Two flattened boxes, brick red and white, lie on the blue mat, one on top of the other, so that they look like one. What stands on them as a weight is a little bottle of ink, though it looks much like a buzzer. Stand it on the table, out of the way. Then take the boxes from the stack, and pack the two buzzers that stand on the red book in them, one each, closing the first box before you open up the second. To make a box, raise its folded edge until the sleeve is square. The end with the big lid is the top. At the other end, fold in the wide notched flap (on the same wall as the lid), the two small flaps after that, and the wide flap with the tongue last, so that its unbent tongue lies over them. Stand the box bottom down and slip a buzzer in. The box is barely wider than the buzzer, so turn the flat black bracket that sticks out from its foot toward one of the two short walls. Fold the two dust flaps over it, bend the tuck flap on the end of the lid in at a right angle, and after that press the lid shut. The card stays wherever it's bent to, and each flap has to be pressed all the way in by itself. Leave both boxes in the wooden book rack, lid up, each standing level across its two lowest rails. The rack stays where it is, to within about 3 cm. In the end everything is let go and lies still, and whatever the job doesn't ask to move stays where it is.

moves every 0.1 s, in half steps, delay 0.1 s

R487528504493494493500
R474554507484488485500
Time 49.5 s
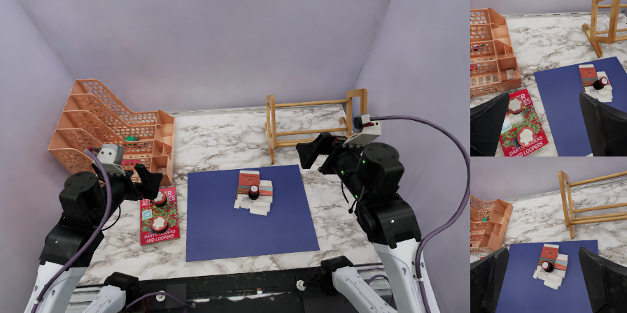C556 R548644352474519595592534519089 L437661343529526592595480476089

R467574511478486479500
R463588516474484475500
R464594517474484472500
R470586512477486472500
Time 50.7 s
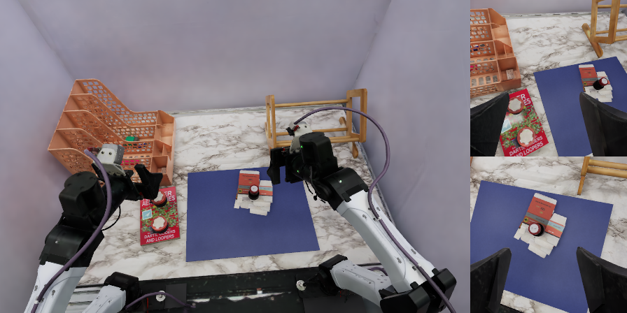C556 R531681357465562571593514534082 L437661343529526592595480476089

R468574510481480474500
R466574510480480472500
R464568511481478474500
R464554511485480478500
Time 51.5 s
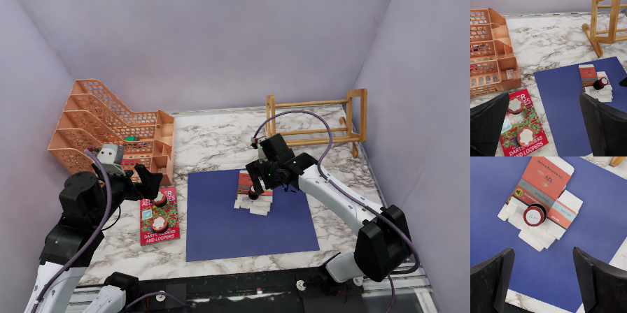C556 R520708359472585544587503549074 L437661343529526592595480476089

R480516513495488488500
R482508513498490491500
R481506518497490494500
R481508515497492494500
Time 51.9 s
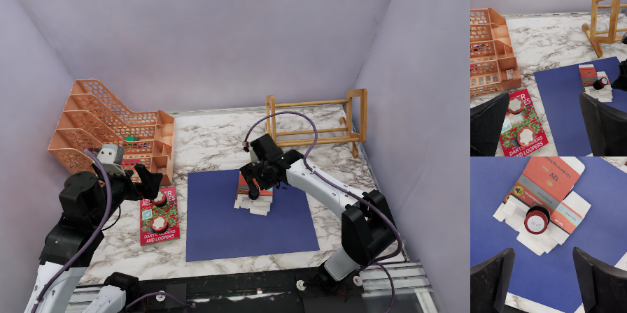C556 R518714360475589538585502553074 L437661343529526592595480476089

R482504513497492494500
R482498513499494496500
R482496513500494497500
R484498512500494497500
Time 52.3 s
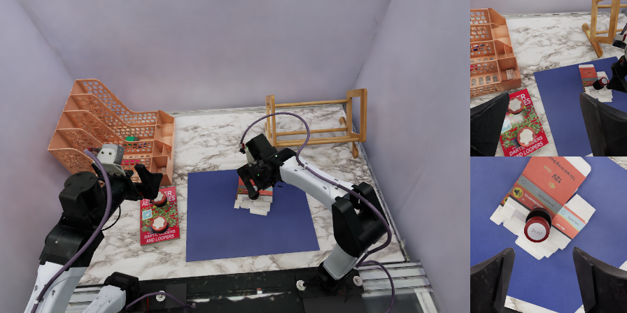C556 R516718361477591534584501555074 L437661343529526592595480476089

R485498511499494496500
R485494511500494497500
R487488509501494499500
R490484507
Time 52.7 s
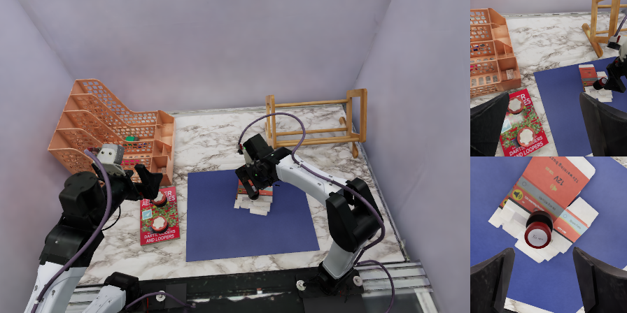C556 R516720361478592532583501555074 L437661343529526592595480476089

R491482508
R491482508
R490482507
R491484505
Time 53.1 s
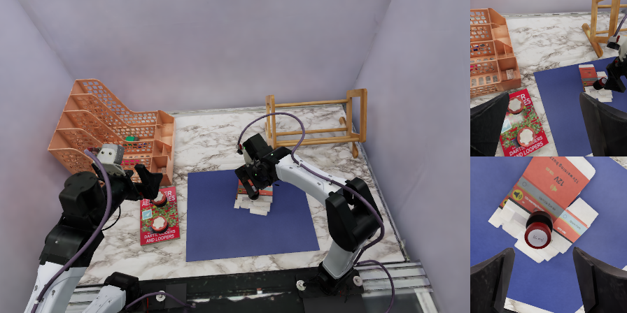C556 R515720362478592532583500556074 L437661343529526592595480476089

R494492503
hold
hold
hold
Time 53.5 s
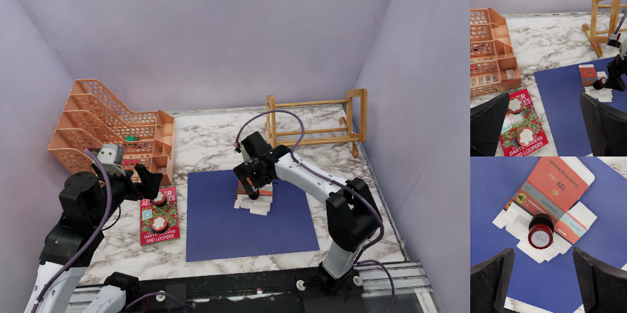C556 R514718362477592532582500557074 L437661343529526592595480476089

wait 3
R494522497
R490544493500496500500
R490556493500496500492
R496566490499498499492
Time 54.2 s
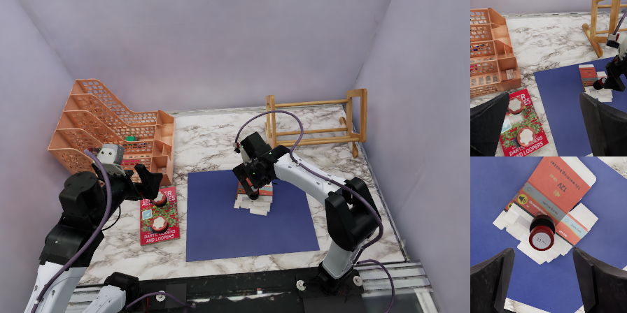C556 R513719362477592533581500558073 L437661343529526592595480476089

R503564492499500499488
R504556496500500500493
R503540497503500500495
R503528497
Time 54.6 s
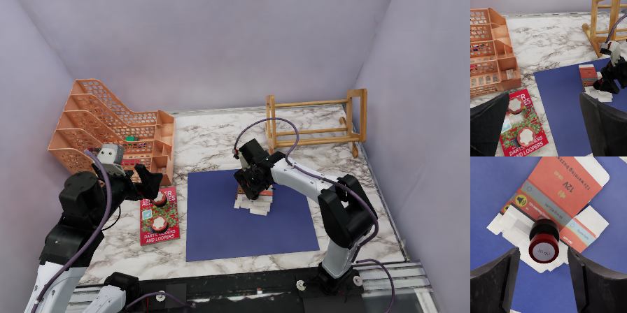C556 R513726361478592531581500559061 L437661343529526592595480476089

R503522497501500501481
R504520496500500500481
R506520492499500499486
R507520490
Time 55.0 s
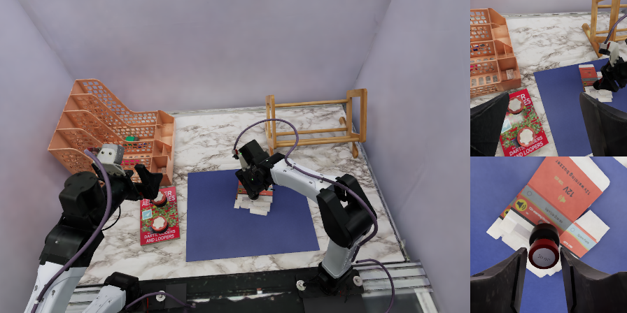C556 R512727362477592533581500559042 L437661343529526592595480476089

R507518490
R504510496
R500504500
R499502501500500500482
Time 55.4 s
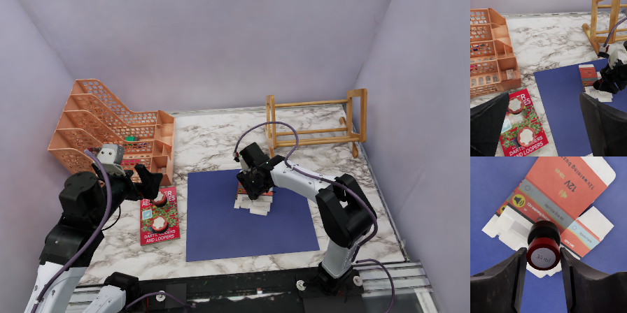C556 R513729361477592531581500559042 L437661343529526592595480476089

R500502500500500500482
R501500499500500500486
R501500499500500500487
R501500499500500500487
R500492500
R497484503
R497454503501502501490
R497424506503502503490
R497396506506502503490
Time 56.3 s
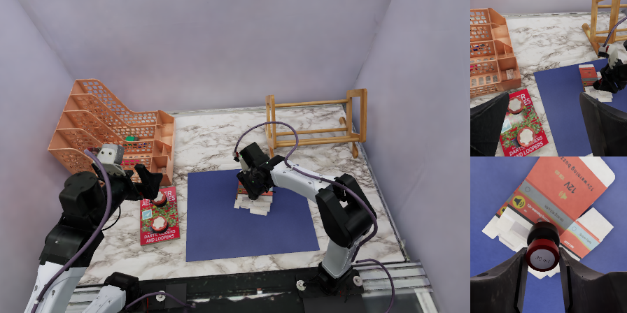C556 R514729361478592531581500559038 L437661343529526592595480476089

R493394510508502506490
R517388509510512507490
R544390506508520506490
R558396506505526506490
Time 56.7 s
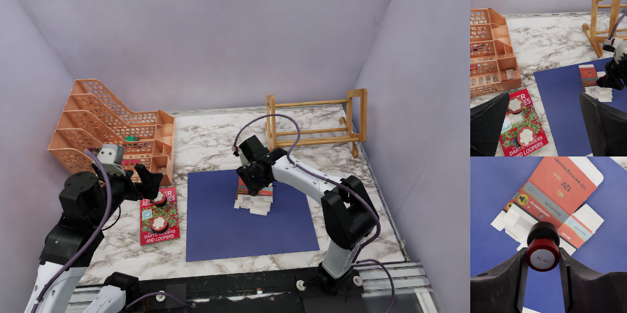C556 R514721361478592531581500559038 L437661343529526592595480476089

R576416506505532506490
R589438502507538505490
R598460494504538502490
R583476486501532501490
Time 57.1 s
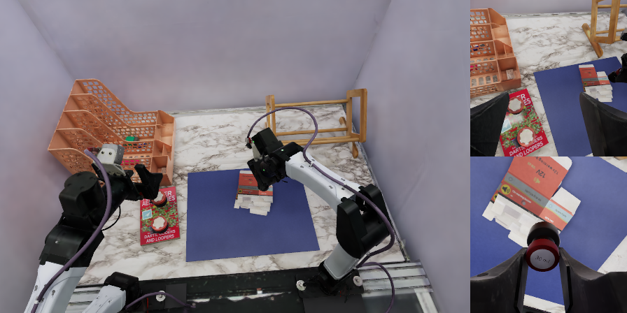C556 R523713362481592535588500548038 L437661343529526592595480476089

R583484483499532501490
R587488485499534501490
R598488483501536501490
R577482486503530503490
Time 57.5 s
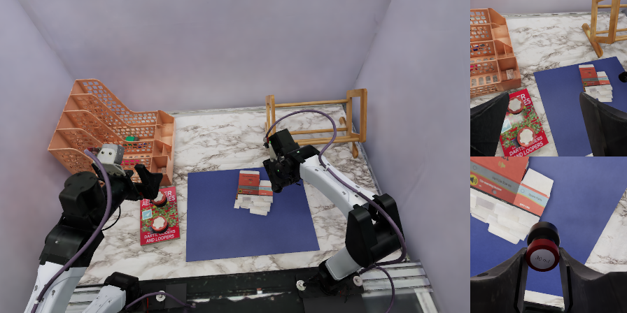C556 R535714360487592536594500535038 L437661343529526592595480476089

R576478487504530502490
R577478489503530503490
R593482485501534501490
R574482486501528501490
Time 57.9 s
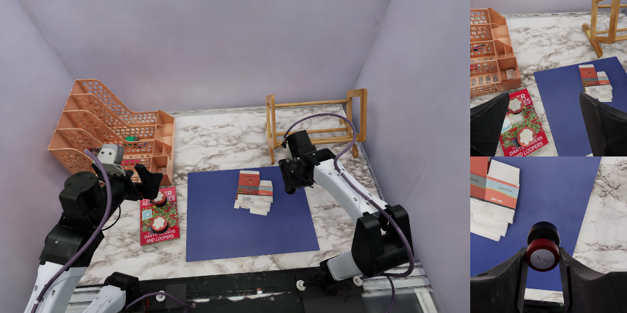C556 R547714359492592538598500522038 L437661343529526592595480476089

R570480484503524503490
R573482484503524503490
R586484484503528503490
R598482485503532503490
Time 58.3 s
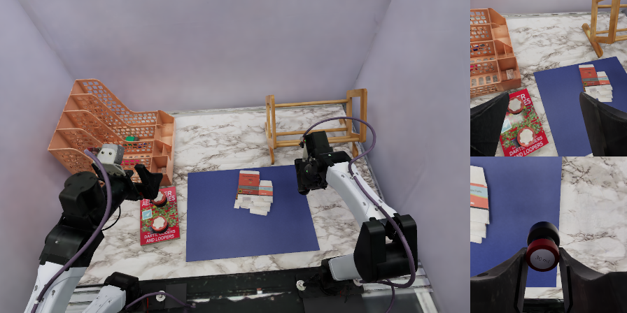C556 R559714358497592538600500507038 L437661343529526592595480476089

R593482485503530503490
R591482487503528503490
R587498488503528503490
R582510492503526503490
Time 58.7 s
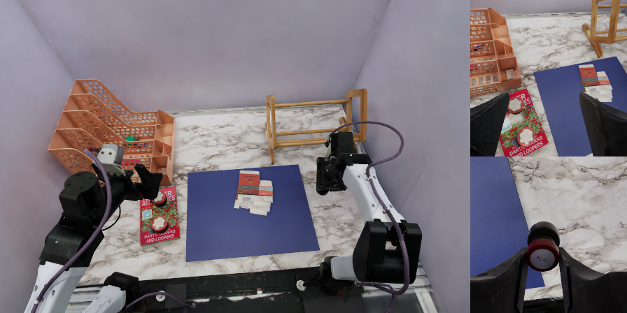C556 R574713357505592538599499489038 L437661343529526592595480476089

R572520496503524503490
R549540503506516503490
R531560510506510503490
R512552510506504503490
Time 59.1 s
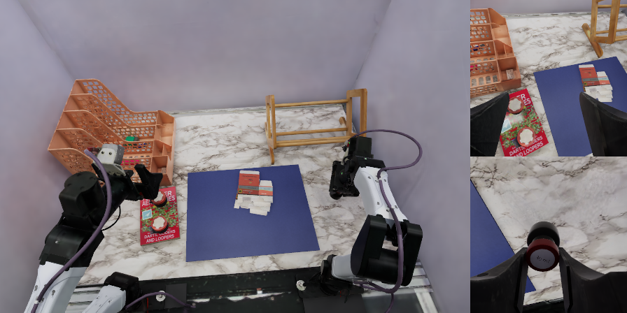C556 R585719354509593536597499476038 L437661343529526592595480476089

R505546514507502502490
R506536521511500500490
R506530521513500499490
R505528517508500500490
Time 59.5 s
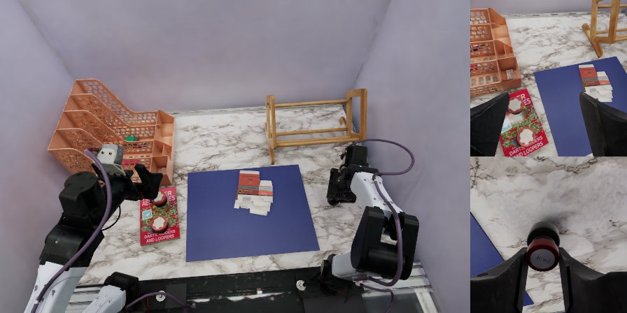C556 R585728353509593535597499476038 L437661343529526592595480476089

R505510517508500500490
R505496520510500499490
R504492516508500500514
R502494509506500500508
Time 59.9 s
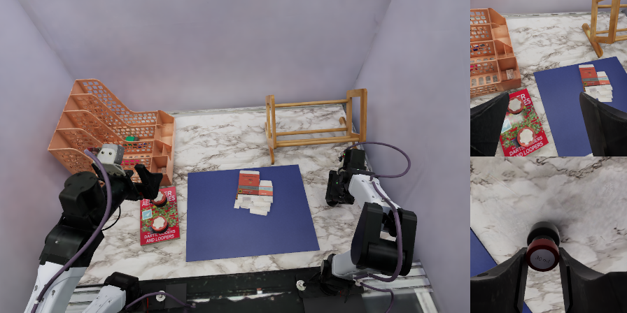C556 R585731354509593536597499476038 L437661343529526592595480476089

R501494507504500502506
R501494504
R500496503
R501496501
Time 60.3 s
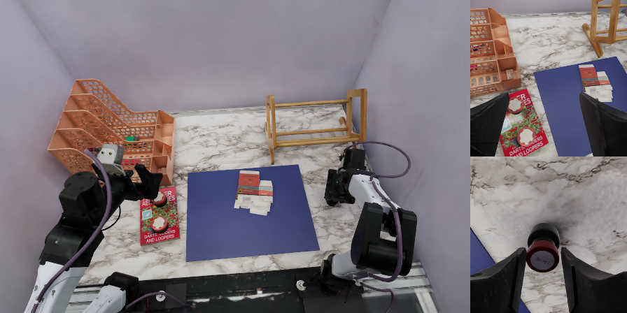C556 R585731355509592538597500476045 L437661343529526592595480476089

R501496501
R503496500500502500521
R501496501500502500521
R501496501501502499516
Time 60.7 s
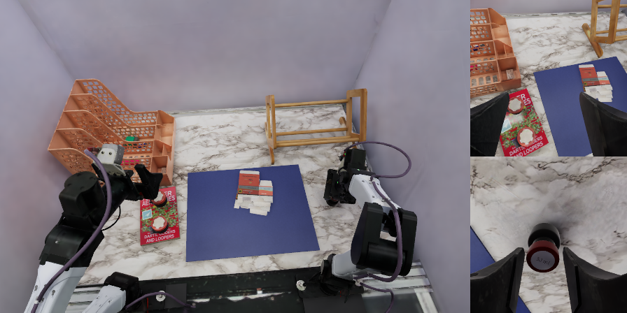C556 R585731355509592538597500476057 L437661343529526592595480476089

R501496501
R501496501
R501496501
R501496501
R500494503
R498492504501498499500
R498462507503498497500
R498432507504498496500
R500404508507498496500
R501414510507500496500
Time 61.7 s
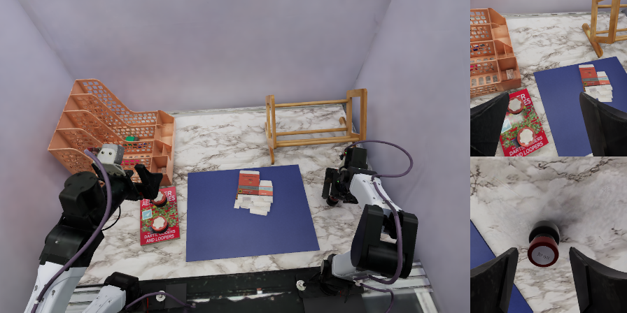C556 R585727356509592539597500476065 L437661343529526592595480476089

R479428501500500497500
R452444490490498498500
R447458487486498499500
R434474490486498499505
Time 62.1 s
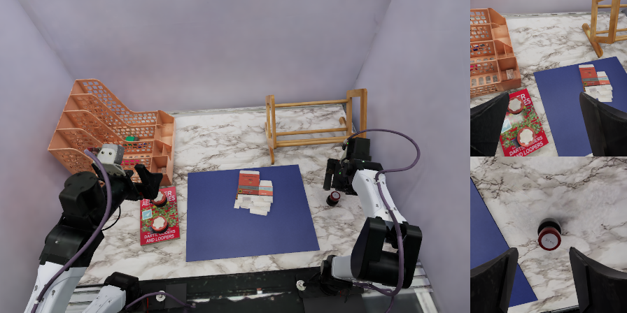C556 R582716358510590542598500478065 L437661343529526592595480476089

R430496492483500499505
R417512490479498498500
R434512496482498498500
R436512499483500499500
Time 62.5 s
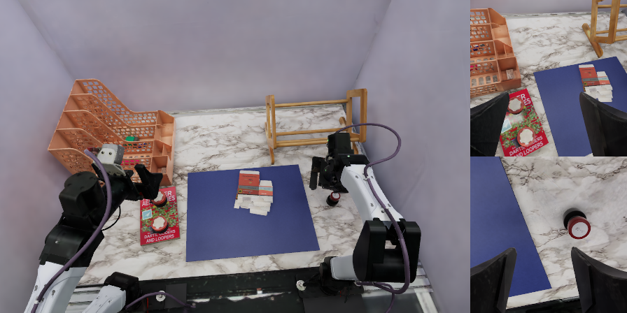C556 R570715357508592537599499483070 L437661343529526592595480476089

R435506497485502498500
R419502501486500497500
R433502502489498497500
R435504500489500497507
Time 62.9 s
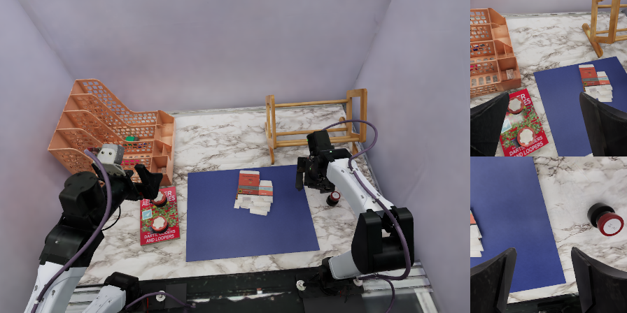C556 R559716358506594532599498486070 L437661343529526592595480476089

R435506497487500495507
R421506500486498497506
R434506499489496497500
R436506496487498495500 L513520491500506508488
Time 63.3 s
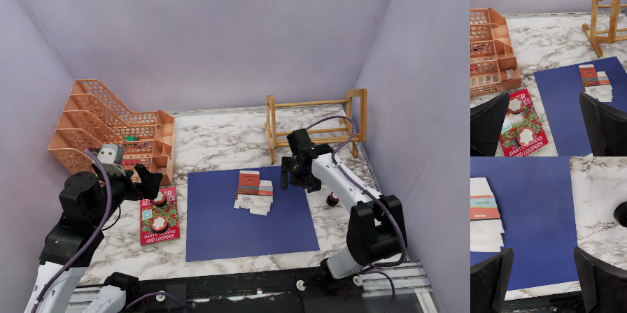C556 R548717358504596529599498490077 L437661343529526592595480476089

R434506496487500495500 L528538480501514516488
R418506500486498497500 L538558470500520524491
R431508496487496495500 L528544477503516521500
R434508490486496497507 L522534480508512523488
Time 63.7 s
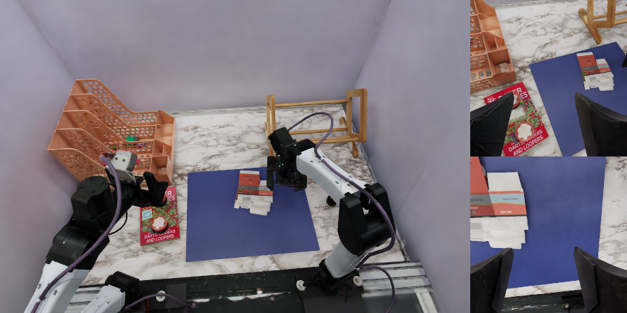C556 R536717359503597526600499493077 L442669340535531588594485468077

R432508489485498498507 L522534482509512524488
R415506491485496498505 L531546477509516527492
R425508490485494498500 L523534484509512522500
R427512489482496498500 L520532487510510523488
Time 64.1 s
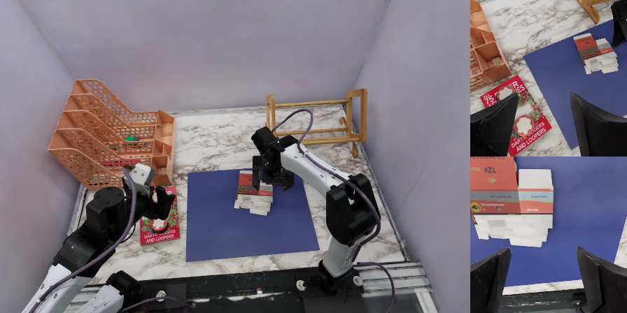C556 R525718360502597522600499496083 L447677335540536584591495459066

R428514493479496498500 L525534485510512523488
R417514498479496498500 L533544480509516524491
R430524516477498499505 L538554479509518527488
R452530528475504496505 L538556479507518529489
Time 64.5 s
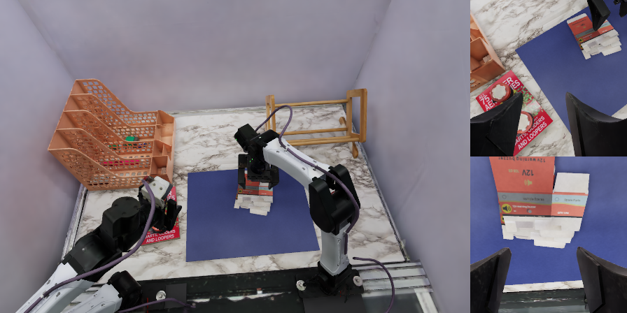C556 R513719362500598517600500499084 L453685331545541580586506449053

R474530540475508496500 L538552482509516527492
R492532548476508495500 L538554482509516527487
R507530543476508495500 L536552486509514527488
R514528533478506493500 L533550486507514526491
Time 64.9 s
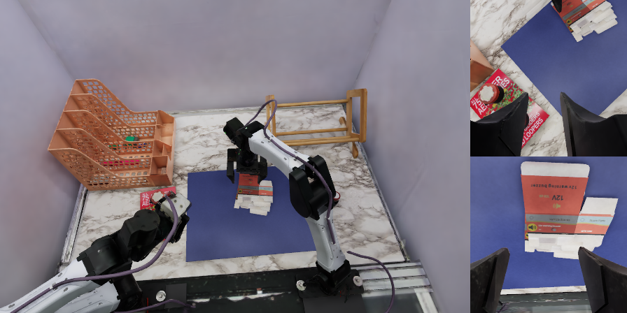C556 R506723371499599511600501497087 L459695325549547574577518438036

R515522519479504492500 L523532492508508517500
R512522510480500494500 L520522495508508512488
R510522507480500494500 L519516496508506509488
R510522507482498495500 L520512495507506507492
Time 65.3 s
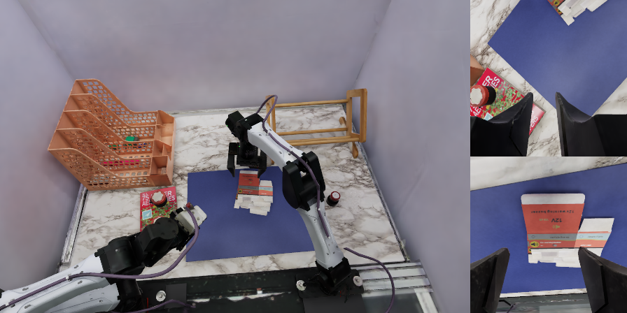C556 R506725378500600507600500493087 L463703322548553570569526432025

R511524506483500494500 L520512495507506507500
R514524498483498494500 L514510498505504506500
R513520496483498494500 L513508499506502503500
R513518496485498495500 L511508498506502503500
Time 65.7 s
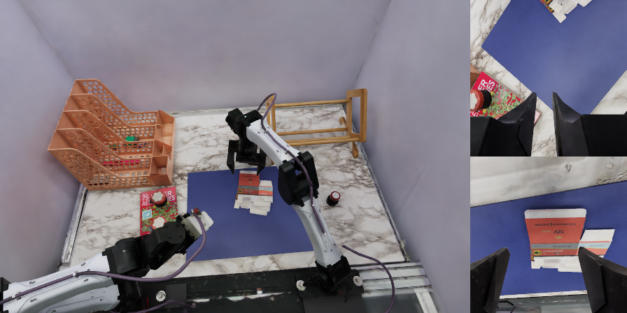C556 R506728382500600504600500492087 L466706321549555568565529429020

R510518499486498494500 L511508498504504504500
R513520496486498494500 L511508498504504504500
R513518491486498494500 L507504502
R515516484486498494500 L507500502
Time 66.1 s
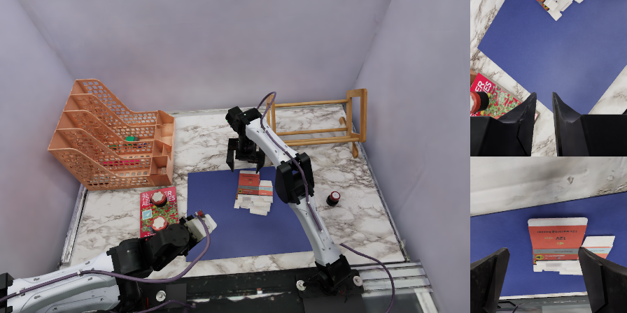C556 R505729385500600503600500491087 L468708320549556566562531428020

R515514481487498495500 L503496503
R512512483487498495500 L503496503
R510512485490498495500 L503496503
R512512483489498494500 L501496504
